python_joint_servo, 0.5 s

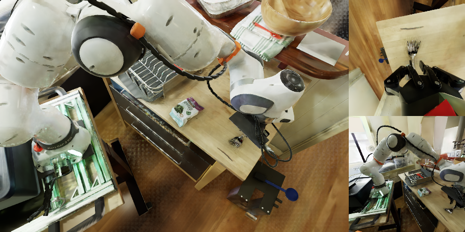R joints -10 48 -19 -86 19 132 -46, 642 -295 55, -1 1 -100, -18 98 1, 29. Camera 242 -420 777, 22 40 -89, 88 -47 0
arm.servo_j([-0.174, 0.845, -0.323, -1.503, 0.334, 2.297, -0.801])
arm.gripper.move(0.029)

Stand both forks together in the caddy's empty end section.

arm.servo_j([-0.193, 0.938, -0.302, -1.450, 0.345, 2.345, -0.792])
